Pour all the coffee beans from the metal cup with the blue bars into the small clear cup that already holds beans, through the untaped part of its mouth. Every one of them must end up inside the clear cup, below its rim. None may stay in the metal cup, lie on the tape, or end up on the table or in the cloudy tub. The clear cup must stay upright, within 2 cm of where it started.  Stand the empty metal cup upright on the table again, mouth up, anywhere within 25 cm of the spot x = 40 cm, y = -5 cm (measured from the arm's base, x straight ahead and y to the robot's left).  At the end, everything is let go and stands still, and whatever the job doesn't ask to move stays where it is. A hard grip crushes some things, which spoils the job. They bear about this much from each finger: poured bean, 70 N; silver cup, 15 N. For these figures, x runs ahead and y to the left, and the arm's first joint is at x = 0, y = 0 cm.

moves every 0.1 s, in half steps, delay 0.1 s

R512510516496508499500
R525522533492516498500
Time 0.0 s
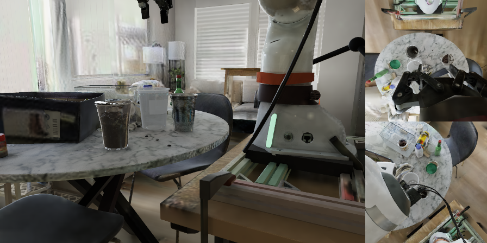C511 R482469449506600496449500414088e581383393

R540536554489524496500
R548544567485530495500
R549548572485532495500
R534536554489524496500
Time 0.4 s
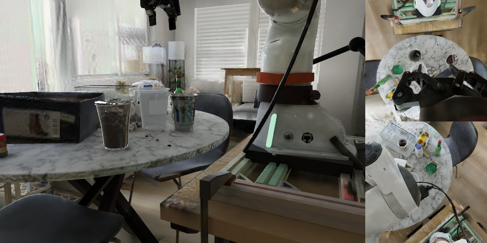C511 R488474456507599490440497420088e580382394

R530538553489524496460
R532540554489526496460
R539544564486530498460
R528534551490524499460
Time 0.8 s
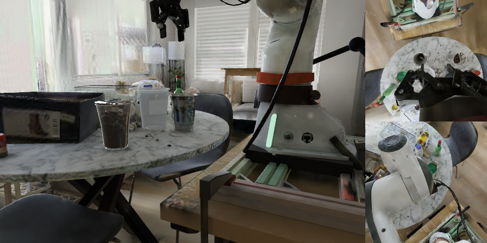C511 R495480463509598483431494428071e575381398

R528538552488526498465
R528542552488526498474
R532548560484530497484
R535556563482536497493
